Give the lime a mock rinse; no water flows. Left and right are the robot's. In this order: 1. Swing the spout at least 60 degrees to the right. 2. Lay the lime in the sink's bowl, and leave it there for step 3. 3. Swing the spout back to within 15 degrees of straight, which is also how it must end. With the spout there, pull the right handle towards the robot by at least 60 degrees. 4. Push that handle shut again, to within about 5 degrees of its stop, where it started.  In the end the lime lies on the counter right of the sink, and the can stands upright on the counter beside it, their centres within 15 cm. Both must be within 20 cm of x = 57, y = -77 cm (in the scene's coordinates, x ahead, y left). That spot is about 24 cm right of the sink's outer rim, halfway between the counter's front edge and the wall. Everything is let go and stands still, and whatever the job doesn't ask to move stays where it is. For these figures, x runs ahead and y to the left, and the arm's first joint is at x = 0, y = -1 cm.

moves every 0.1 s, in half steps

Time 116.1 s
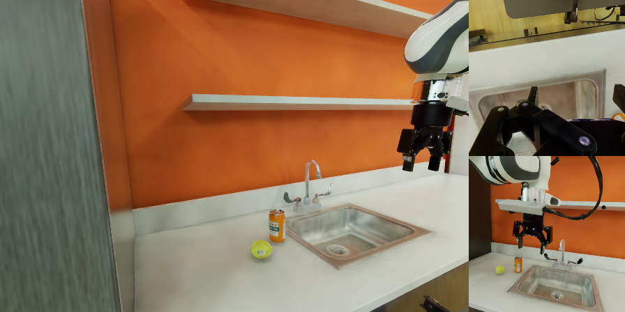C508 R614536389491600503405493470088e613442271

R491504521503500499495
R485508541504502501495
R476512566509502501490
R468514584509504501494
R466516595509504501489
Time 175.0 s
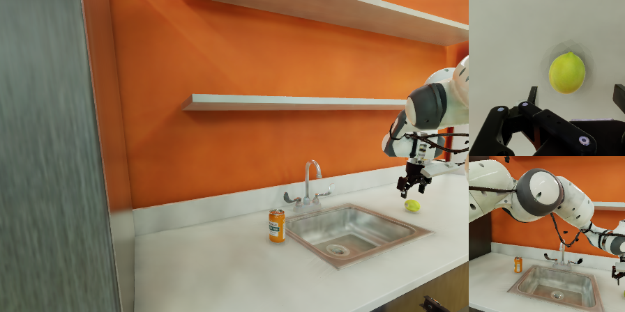C508 R690585490511596524403515482088e625489376

R443452453493498503500
R435476453493498503500
R434490454
R429494455
R422492458
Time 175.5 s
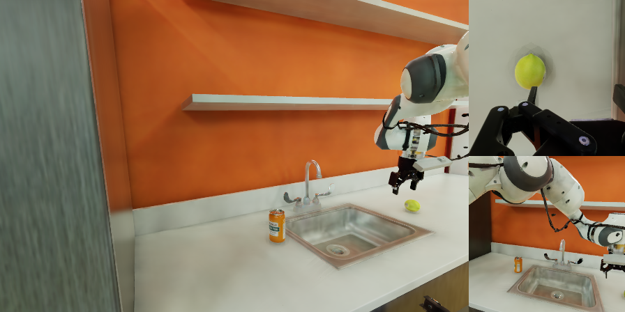C508 R675581484507597522403512479088e618475371

R421488460498502499500
R422484458
R427482459
R428482460499502497500
R430482461
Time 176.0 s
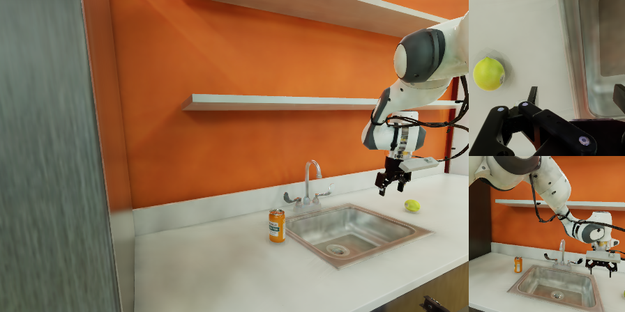C508 R657580478505598521403509478088e610465367

R430482464499502497500
R432482465
R433480468499504497500
R432480469
R433480470499504497500
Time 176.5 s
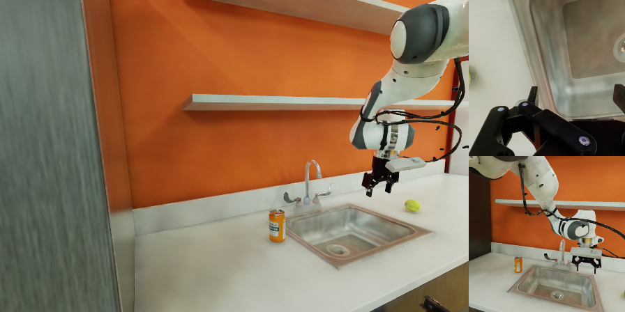C508 R640578471503598520403507478088e604458361

R432480472
R434480473501502498500
R434480476
R436480477
R435478479
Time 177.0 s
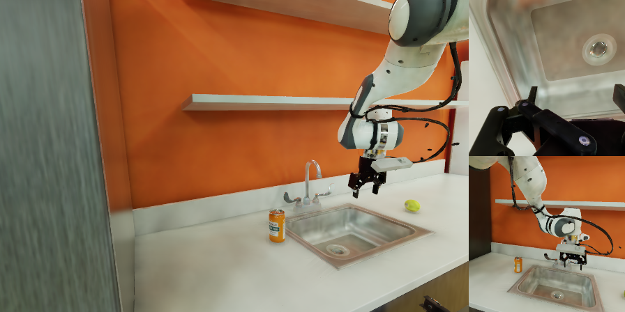C508 R623577465501598519403506477088e598452355

R434478480502504497500
R434478480
R434478483503504499500
R436478484
R436478484
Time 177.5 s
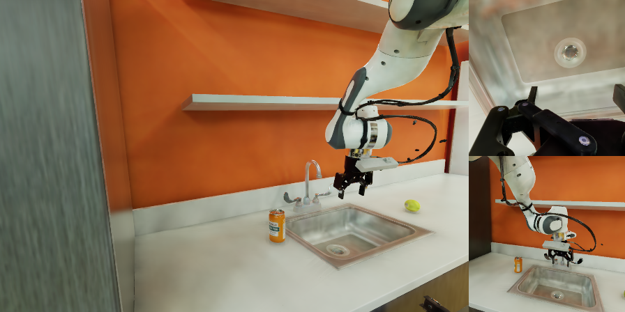C508 R606575459500598518403504477088e594448349

R435478486504504498500
R432478486
R433478489503504499500
R432478491
R431478493
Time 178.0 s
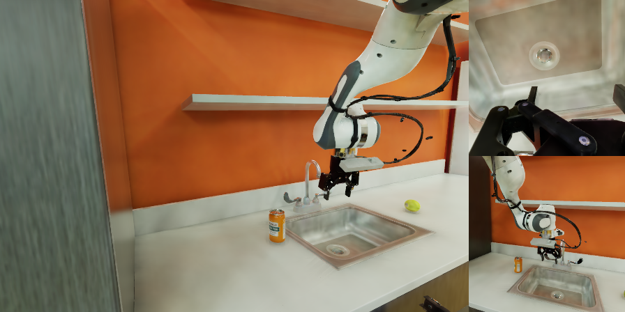C508 R589573453499598518403503477088e590445344

R431478493503502499500
R428478493
R428478493
R428478493
R427478495503504499500
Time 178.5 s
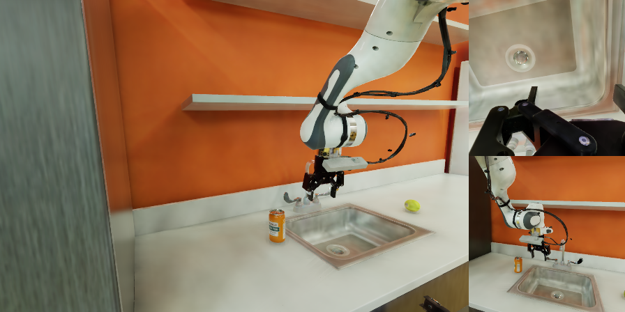C508 R573572447498598517403502476088e587443340

R425478494
R426478496503504502500
R426478496
R426478496
R424480495
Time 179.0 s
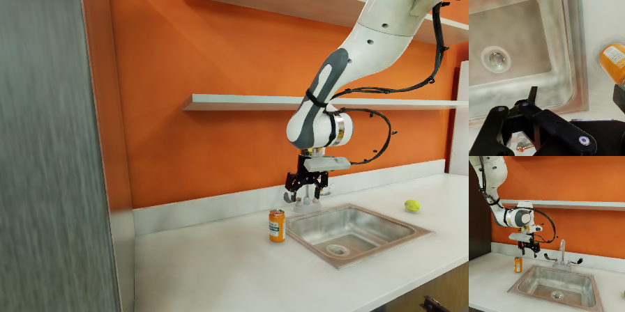C508 R556570441495598517403500476088e585441336

R424482495
R424484495503504499500
R432486498
R451488506
R460488510
